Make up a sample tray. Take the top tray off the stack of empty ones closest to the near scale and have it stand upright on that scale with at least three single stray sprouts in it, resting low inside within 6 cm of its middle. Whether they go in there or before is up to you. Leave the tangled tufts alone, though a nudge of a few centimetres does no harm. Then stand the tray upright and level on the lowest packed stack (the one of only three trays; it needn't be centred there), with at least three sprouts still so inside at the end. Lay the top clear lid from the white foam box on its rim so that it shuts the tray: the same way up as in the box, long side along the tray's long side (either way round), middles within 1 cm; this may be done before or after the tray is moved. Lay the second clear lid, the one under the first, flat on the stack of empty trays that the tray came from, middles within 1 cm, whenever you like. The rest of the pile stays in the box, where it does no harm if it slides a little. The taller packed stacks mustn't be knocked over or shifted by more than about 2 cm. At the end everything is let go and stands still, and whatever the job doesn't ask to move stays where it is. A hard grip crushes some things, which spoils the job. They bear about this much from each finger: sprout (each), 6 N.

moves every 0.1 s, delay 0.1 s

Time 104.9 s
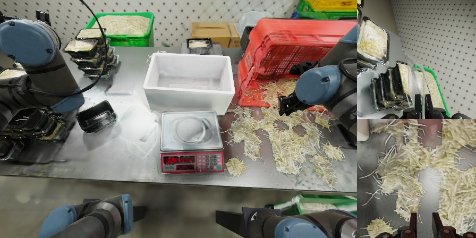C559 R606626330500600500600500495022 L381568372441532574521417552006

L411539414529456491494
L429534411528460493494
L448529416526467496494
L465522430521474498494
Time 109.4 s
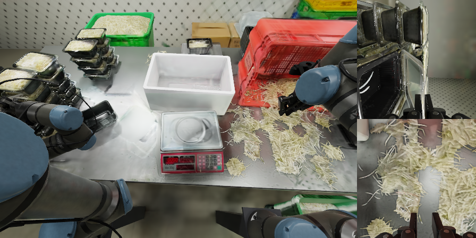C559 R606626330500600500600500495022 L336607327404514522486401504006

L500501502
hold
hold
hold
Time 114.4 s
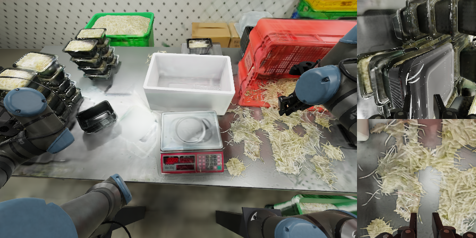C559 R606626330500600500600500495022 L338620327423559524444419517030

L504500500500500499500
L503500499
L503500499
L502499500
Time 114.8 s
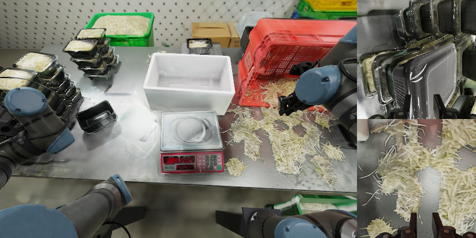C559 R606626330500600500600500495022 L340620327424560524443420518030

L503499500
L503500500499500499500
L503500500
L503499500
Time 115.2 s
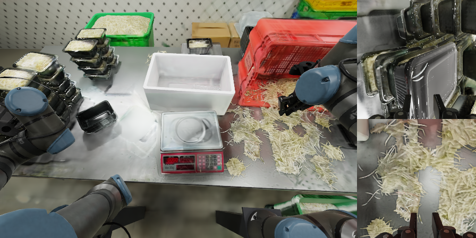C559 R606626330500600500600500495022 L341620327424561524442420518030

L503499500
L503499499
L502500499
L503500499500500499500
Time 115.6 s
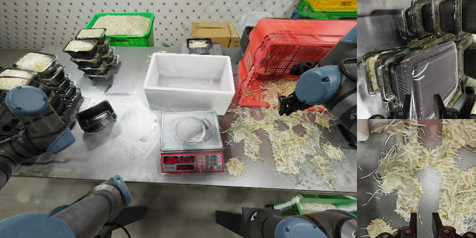C559 R606626330500600500600500495022 L342620327424561523442421518030

L502501500
hold
hold
hold
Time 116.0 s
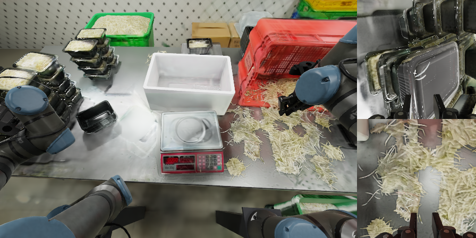C559 R606626330500600500600500495022 L342620327425562523441421518030

hold
L501494500499500497507
L502488501498501494507
L503483501497501492507
L503484501497501492500
L502484501497500492500
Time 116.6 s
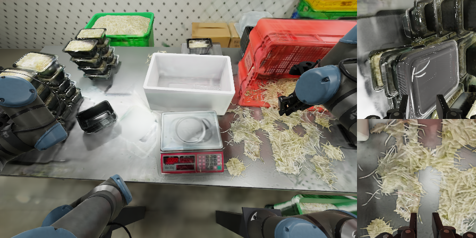C559 R606626330500600500600500495022 L343616327430567522436426521037

L501489500498500494500
L501488501498500494508
L502488500498501494508
L502483501498501492507
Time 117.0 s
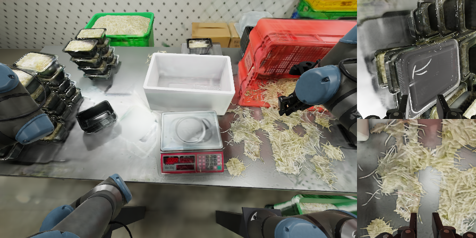C559 R606626330500600500600500495022 L344612328436574521430432523041

L503484500498501492500
L502484501497501492500
L502489501498501495500
L501489501498501494507
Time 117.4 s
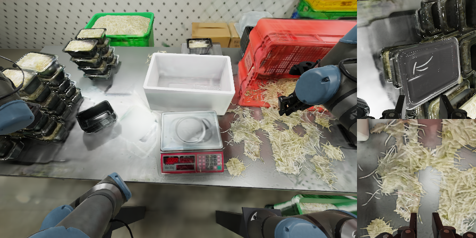C559 R606626330500600500600500495022 L345606328443580519424440526045

L502488501498500493507
L502483501497501492507
L503485501497501492500
L502485501497501492500
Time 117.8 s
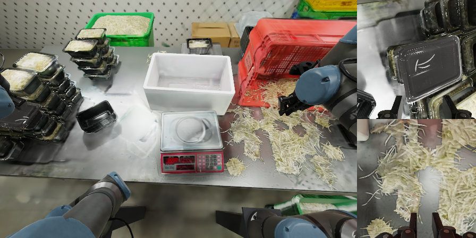C559 R606626330500600500600500495022 L346601329450585517420448529052

L501489500498500494500
L501489500498500495508
L502488500498501494508
L502484502497501492508
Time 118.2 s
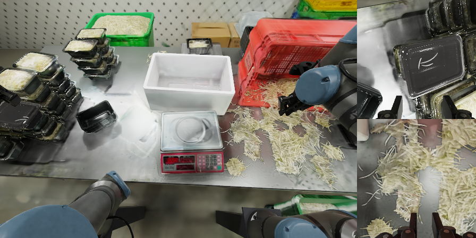C559 R606626330500600500600500495022 L346597329457589515416455530056

L502485501497501491500
L502485501497501492500
L502489500498501495500
L501495501
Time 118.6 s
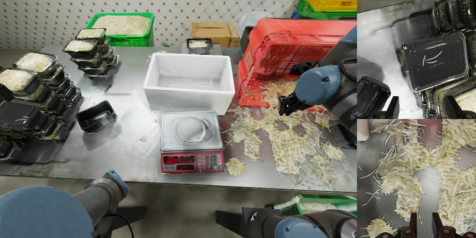C559 R606626330500600500600500495022 L347590329468594512412465533060

hold
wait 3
L501499502500501499500
L505499509499505499500
L511498520498511499500
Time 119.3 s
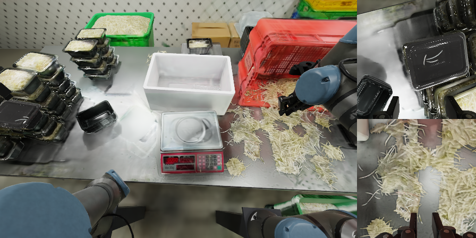C559 R606626330500600500600500495022 L348590330469594512413466535060

L518498532497519499500
L526497543497525498500
L534498552496530498500
L544499559496535498500
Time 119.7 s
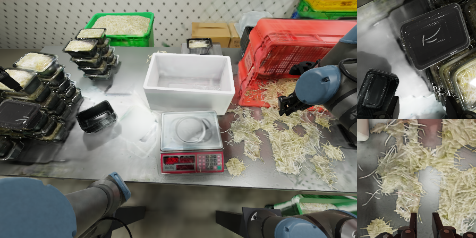C559 R606626330500600500600500495022 L356589344474595517425469559060

L553500564496539498500
L565502567496543497500
L576504569496546498500
L588507569496549498500
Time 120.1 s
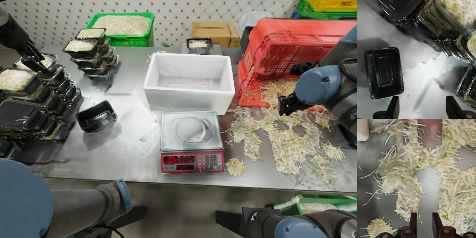C559 R606626330500600500600500495022 L374589365485596522458474587060

L599509566497551498500
L609512561497552498500
L618515553498553498500
L625518544499553497500
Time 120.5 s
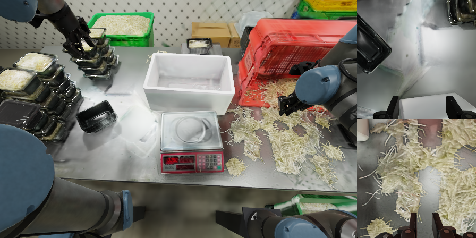C559 R606626330500600500600500495022 L416593391504598522526478594060

L632521533499553497500
L635522523500552497500
L634525511500550497500
L631526501501547496500
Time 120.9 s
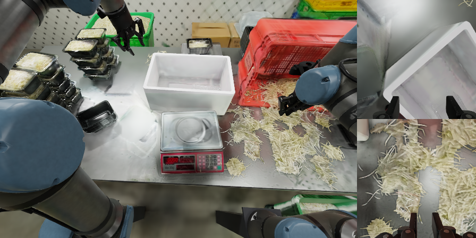C559 R606626330500600500600500495022 L464600401520597513577476559060

L625526491501545495500
L617526483501541495500
L607526477501538495500
L595524474501533496500
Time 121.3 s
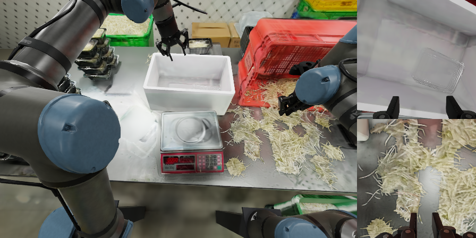C559 R606626330500600500600500495022 L502609397529596503594471517060

L580520474501528496500
L564517476501522497500
L547514481501516498500
L529509488500510499500
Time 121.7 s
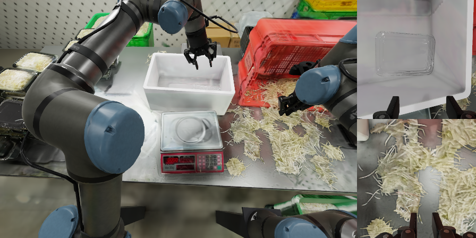C559 R606626330500600500600500495022 L530615388533594494593467484060

L513504495500505499500
L503502498
hold
hold
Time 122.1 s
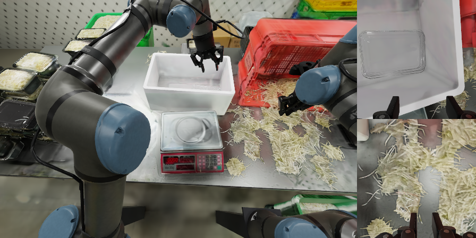C559 R606626330500600500600500495022 L535617386533594492591466478060

hold
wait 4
L496516508499500498500
L486555525497502493500
L470603542494503487500
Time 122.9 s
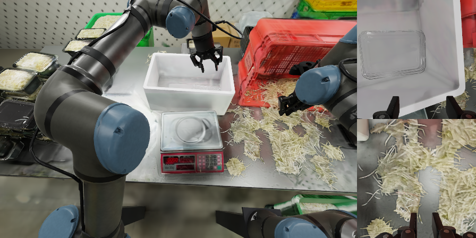C559 R606626330500600500600500495022 L535620388535593491591464478060

L456633546494504483500
L468590527496503488500
L469576516498502489500
L478553509499501492500
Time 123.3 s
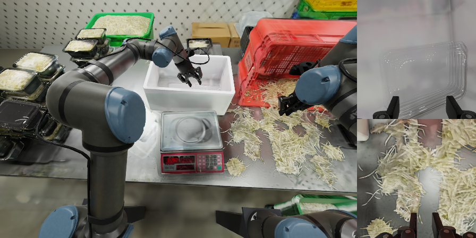C559 R606626330500600500600500495022 L522656400550585485582448477060

L481545507499500493500
L496513502
L500503499
L499502500
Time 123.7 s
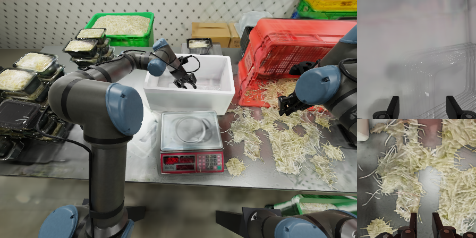C559 R606626330500600500600500495022 L517668402555582484578442477060

L500502499
L500501500
L502502499
L504504499
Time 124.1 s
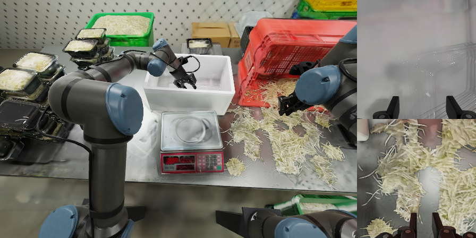C559 R606626330500600500600500495022 L517668402555582484578442477060

L506504498
L506504498
L505502498
L504503498
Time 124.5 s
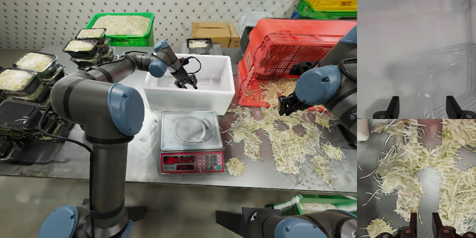C559 R606626330500600500600500495022 L519669402555582484578442477060

L504503498
L504503499
L504503499
L504502499
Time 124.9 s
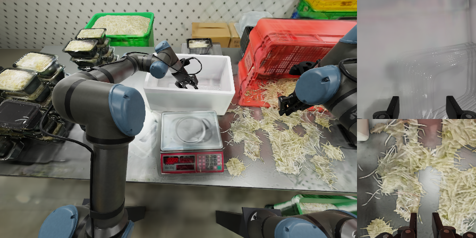C559 R606626330500600500600500495022 L520671401555582484578442477060

L503501499
L503501499
L503501499
L503501499
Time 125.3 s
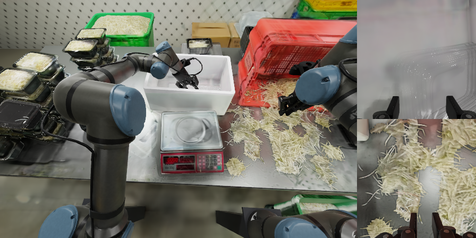C559 R606626330500600500600500495022 L521671401555582484578442477060

L502502499
L501503500
L501503500
L501503499
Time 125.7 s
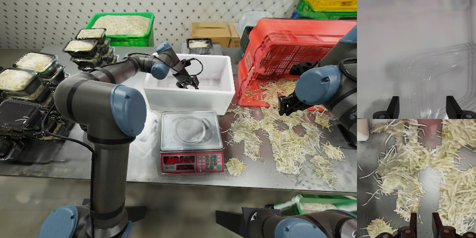C559 R606626330500600500600500495022 L521672401555582484578442477060

L501503499
L501503499
L501503500
L500502499
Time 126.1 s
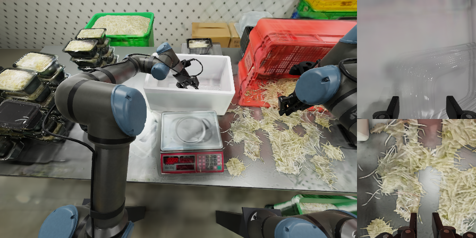C559 R606626330500600500600500495022 L521672401555582484578442477060

L500502499
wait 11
L497502500
L494502501
L494502501
L493502501
L493502501
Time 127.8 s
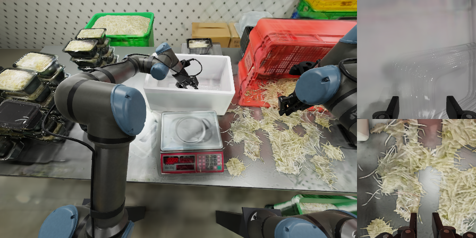C559 R606626330500600500600500495022 L521672402556581484578442477061

L492502501
L494502500
L494502500
L494502500
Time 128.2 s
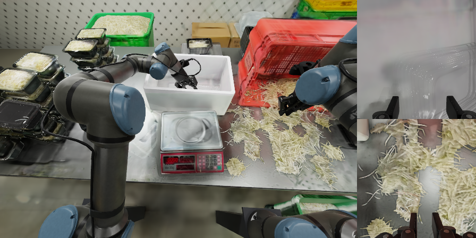C559 R606626330500600500600500495022 L519672402556581484578442477061

L493502501
L494502501
L494502500
L494502500
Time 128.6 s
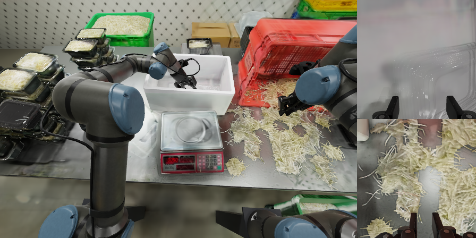C559 R606626330500600500600500495022 L518672402556581484578442477061

L494502500
L495502500
L495502500
L495502500
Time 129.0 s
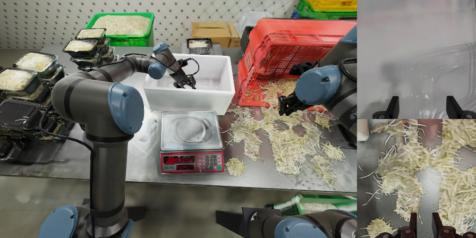C559 R606626330500600500600500495022 L517672403556581484578442477061

L495502500
L495502501
L494502501
L494502501
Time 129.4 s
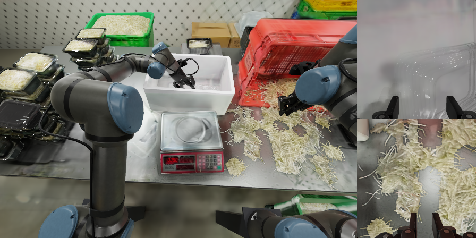C559 R606626330500600500600500495022 L516672403556581484578442477061

L495502500
L496502500
L496502500
L497502500
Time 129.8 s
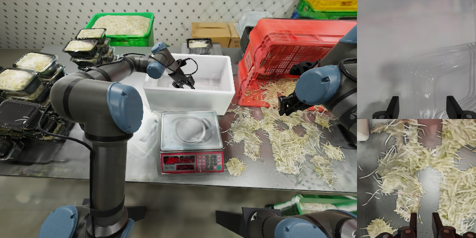C559 R606626330500600500600500495022 L515672403556581484578442477061

L497502500
L497502500
L497502500
L497502500
L498502499
L498502499
L498502500
L498502500
L498502500
L498502499
L498502499
L499501500
L500500500
L500499500499500501494
L501499499500500501494
L501499499500500501491
L501500499
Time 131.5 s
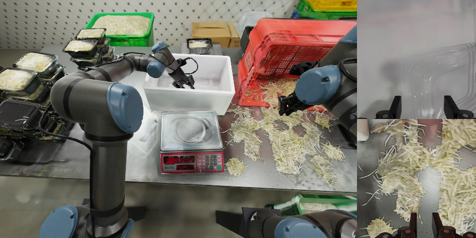C559 R606626330500600500600500495022 L515672403555582484578442477055

L501500499499500500494
L500497497
L501497498500500500494
L500498498
